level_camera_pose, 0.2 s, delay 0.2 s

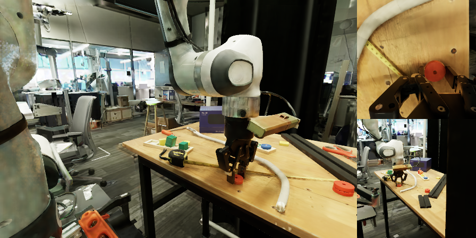R 151 253 432, 0 100 0, -84 0 -54, 36. Camera 267, 0 21 98, 100 2 0
R538563358500600500416500446036

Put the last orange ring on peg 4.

R538555359500600501416500446022
